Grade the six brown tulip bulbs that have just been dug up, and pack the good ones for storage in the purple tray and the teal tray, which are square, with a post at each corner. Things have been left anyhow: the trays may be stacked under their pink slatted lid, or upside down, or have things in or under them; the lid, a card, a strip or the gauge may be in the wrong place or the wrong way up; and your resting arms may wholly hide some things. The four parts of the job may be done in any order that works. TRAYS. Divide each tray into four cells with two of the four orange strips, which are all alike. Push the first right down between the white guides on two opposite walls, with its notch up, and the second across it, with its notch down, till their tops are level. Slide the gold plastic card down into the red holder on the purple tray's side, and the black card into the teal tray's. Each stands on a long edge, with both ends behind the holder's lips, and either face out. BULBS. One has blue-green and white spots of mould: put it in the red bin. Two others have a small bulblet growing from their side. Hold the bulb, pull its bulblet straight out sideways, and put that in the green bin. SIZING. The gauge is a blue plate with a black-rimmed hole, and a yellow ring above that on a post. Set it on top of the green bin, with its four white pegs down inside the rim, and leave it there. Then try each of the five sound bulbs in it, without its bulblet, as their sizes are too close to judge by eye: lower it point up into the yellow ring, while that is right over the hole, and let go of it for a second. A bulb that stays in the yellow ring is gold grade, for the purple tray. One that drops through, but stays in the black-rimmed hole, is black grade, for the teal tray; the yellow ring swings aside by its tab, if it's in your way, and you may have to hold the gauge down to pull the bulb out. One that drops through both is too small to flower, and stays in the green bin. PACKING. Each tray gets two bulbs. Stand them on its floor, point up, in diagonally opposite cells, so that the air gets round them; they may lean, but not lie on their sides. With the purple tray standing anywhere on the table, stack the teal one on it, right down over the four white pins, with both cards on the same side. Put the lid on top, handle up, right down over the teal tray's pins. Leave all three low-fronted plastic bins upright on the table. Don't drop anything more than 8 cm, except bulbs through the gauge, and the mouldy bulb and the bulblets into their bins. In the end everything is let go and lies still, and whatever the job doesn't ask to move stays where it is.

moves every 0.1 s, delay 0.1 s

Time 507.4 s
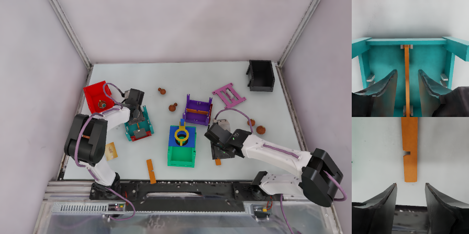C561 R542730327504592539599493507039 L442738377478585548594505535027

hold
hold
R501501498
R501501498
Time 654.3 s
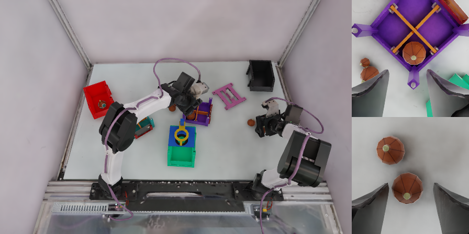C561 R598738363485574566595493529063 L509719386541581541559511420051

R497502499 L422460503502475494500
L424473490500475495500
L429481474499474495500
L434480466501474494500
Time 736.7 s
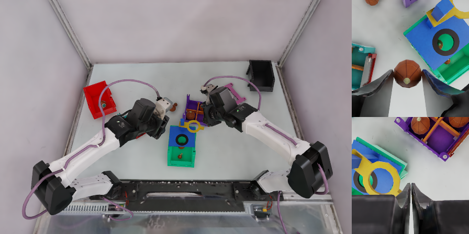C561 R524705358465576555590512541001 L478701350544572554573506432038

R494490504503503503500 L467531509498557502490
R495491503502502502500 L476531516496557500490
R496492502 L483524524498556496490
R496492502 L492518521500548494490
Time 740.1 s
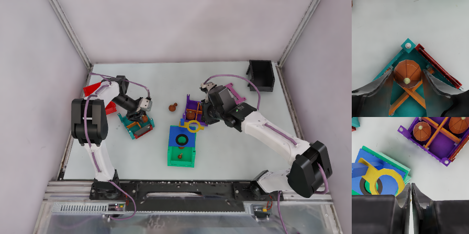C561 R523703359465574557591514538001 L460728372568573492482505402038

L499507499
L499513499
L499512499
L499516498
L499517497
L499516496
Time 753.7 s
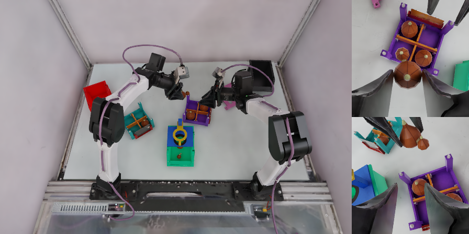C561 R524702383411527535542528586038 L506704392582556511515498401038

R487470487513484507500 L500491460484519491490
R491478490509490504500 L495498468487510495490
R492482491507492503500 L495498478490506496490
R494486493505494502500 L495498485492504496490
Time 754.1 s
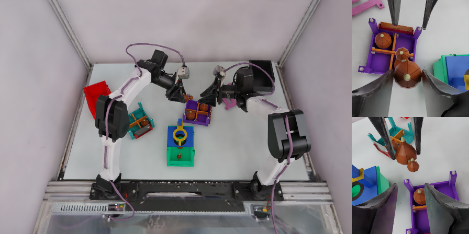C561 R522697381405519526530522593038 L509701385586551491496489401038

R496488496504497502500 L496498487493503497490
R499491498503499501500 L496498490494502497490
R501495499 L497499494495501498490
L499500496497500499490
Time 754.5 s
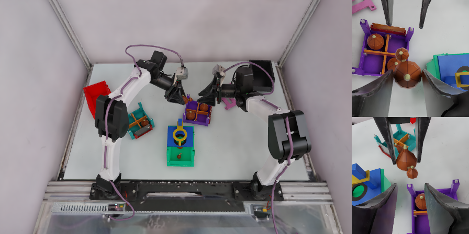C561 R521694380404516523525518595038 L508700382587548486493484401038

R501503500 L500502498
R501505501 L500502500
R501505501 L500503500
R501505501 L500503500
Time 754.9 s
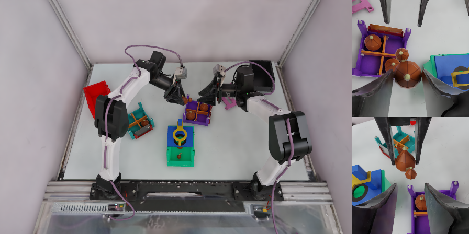C561 R521693379404515523525517595038 L507700381587547485492483402038

R501505501 L500503500
R501504501
R501504501
R501504501
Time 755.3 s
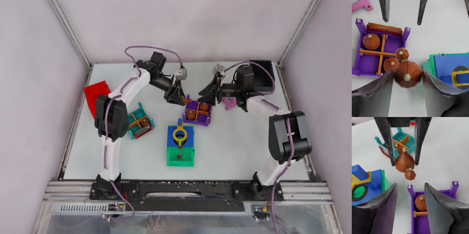C561 R521693379404515523525517595038 L507700381587547485492482402038

R501504501
R501504501
R501504501
R501504500
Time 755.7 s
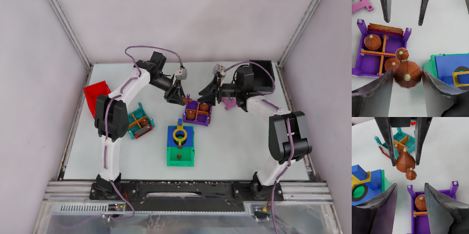C561 R521693379404515523525517595038 L508700381587547485493483402038

R501504500
R500504500
R500503499
R500503499
R493509499
R487512500499498500500
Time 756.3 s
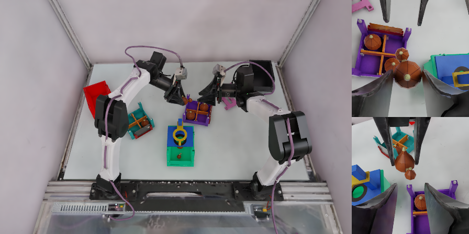C561 R521693380404516524526517595038 L508700381587547485493482402038

R484513501
R482512502
R484508503
R486504503
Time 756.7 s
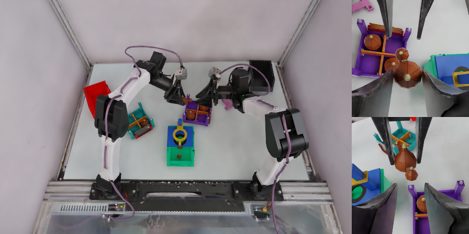C561 R517698379404517522525519595038 L508700381587547485493482402038

R488503503
R489504503
R489504503
R489505502
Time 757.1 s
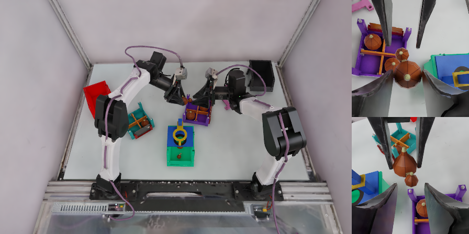C561 R514699380404517522525518595038 L507701381587547485493482402038

R490504502
R493502501
R495501502
R496500501
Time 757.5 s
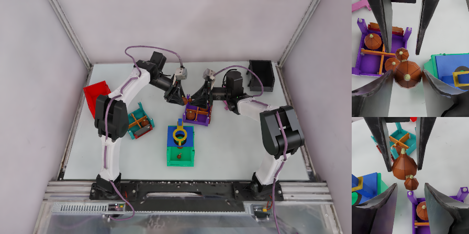C561 R512700380404517522525518595038 L507701381587547485493482402038

R496500501
R496500501
R497500500
hold
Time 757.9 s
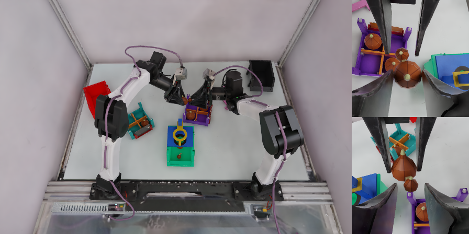C561 R512700380404516522525518595038 L507701381587547485493482402038

hold
hold
hold
hold
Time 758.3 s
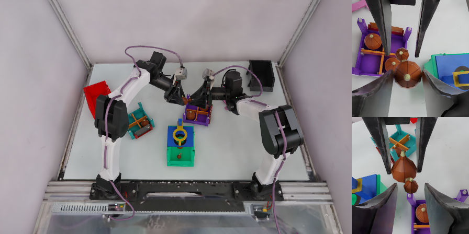C561 R511700380404516522525517595038 L507701381587547485493482402038

R500500500500500500462
R500500500499500500462
R500500500499500500474
R500500500500500500482
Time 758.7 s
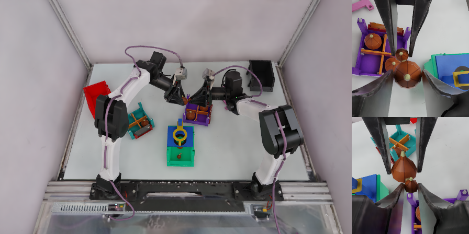C561 R511700380404516522525517595019 L507701381587547486493482402038

R500500500500500500482
R500500500500500500482
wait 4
R502500503 L497502499499500502490
R505500505501502500490 L494504499498499503490
R507500508501503500490 L491506498496498504490
R509499510502505499490 L489507498495497505490
R511499512502506499490 L487509498495497506490
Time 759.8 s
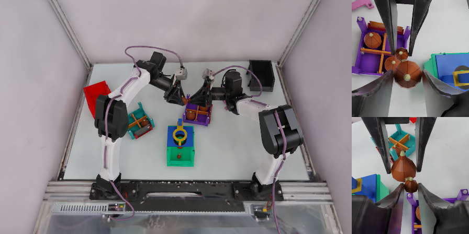C561 R511701380404516522525518595019 L507701381587548486494482402038

R511498513502506499490 L484511498494496508490
R513498515503507499490 L481513497493496509490
R515497517503508499490 L481513496492496509490
R515496517504508499490 L482513495492496509490
R514495515504506499490 L484512497494496508490
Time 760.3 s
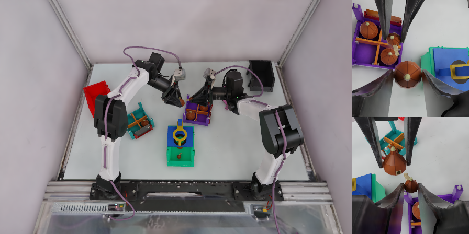C561 R513701383405517527529518594019 L504703380584552485497477403038

R511495512504505500490 L486510499495497506490
R511494511504505500490 L487509500495497506490
R511494512504505499490 L487508500495497505490
R511495511504504499490 L488508501496497505490
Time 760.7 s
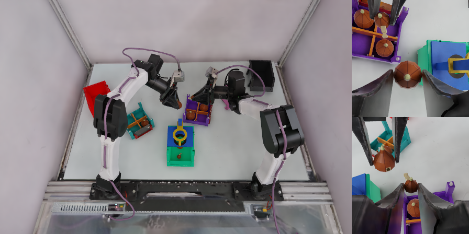C561 R515701385406517530533517593019 L501705379581556484500473404038

R509495509504504499490 L491506502497497504490
R508495507503503500490 L493506502498498503490
R506494506503502500490 L494505502498498502490
R506494505503502500490 L495504502498498501490
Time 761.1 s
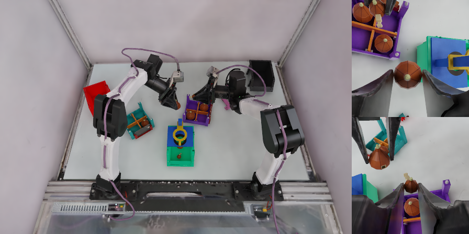C561 R516702386407518532535516592019 L499706379580558484502472404038

R506494505504501500490 L495504502498498501490
R506494506503502500490 L495504502
R505494505503501500490 L497503501
R503494503503501500490 L499502500
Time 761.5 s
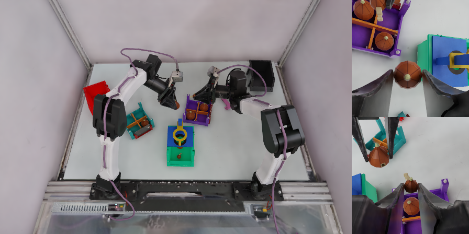C561 R517702386407518533536516592019 L498707379580558485503471404038

R501495502503500500490 L500502499
R500495501
R500495501
R500495501
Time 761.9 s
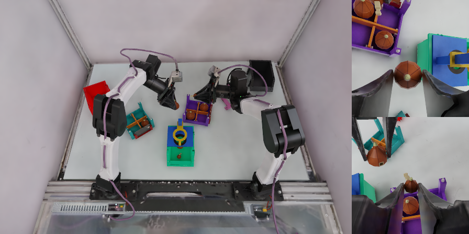C561 R518702387408518534537516592019 L498707379580558485504470405038

R500495501
R500495501
R500495501
R500495501
R499495500
R499496500
R499496500
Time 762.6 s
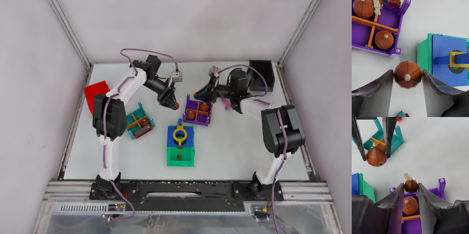C561 R518701387408517534537515592019 L498707379580558485504470405038

R500497500
R500498500
hold
hold
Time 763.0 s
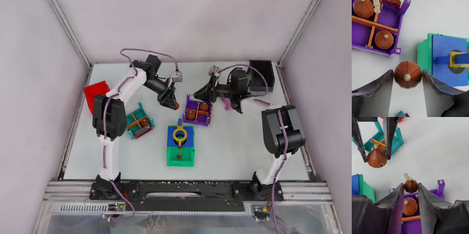C561 R518700387408517534537514592019 L498707379580558485504470405038

hold
R494496475493503496490
R489492450487507492490
R485490427481511488490
R481496413477512485490
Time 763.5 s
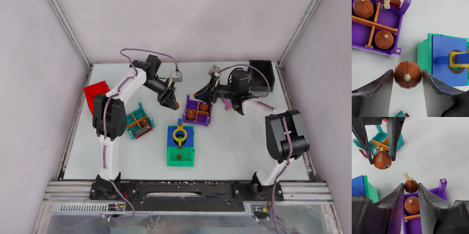C561 R517695382409520538540513591019 L498707379580558485504470405038

R484511414475516482490
R490529418472519479490
R494544420473522477490
R497548423477524476490
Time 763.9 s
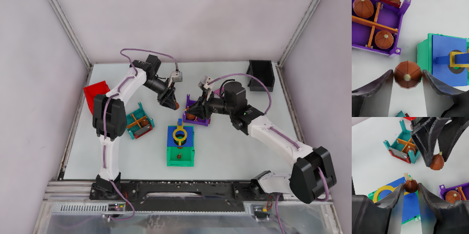C561 R508684354414531541547516587019 L498707379580558485504470405038

R501555431482524476490
R504558441487524477490
R508564460491523480490
R510566474495522483490
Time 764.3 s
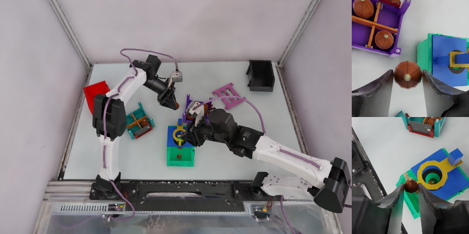C561 R502690329424547545558517580019 L498707379580558485504470405038

R512552491497518487490
R511536502498514491490
R506527507499511494490
R501532505499508495490
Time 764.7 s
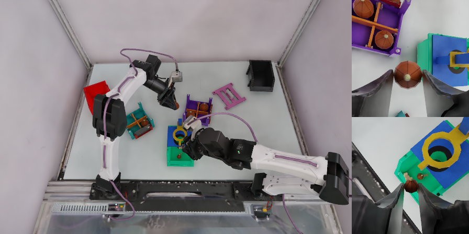C561 R503700323434555551567513573019 L498707379580558485504470405038

R498538502498506494490
R495542500498505494490
R490546504498504495490
R485550509499504497490
